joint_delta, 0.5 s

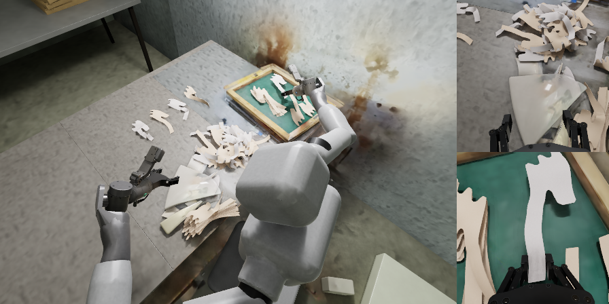R joints -33 57 49 -61 48 46 15, 261 -830 76, 51 -43 -75, -63 -78 2, 23. L joints -96 43 92 -94 -66 38 -44, 445 -3 247, 6 -71 -71, -100 -9 0, 72. Camera 48 234 1023, 27 -48 -84, -87 -49 0

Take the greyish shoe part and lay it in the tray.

R529496455529499467500512 L500500500500500500500501
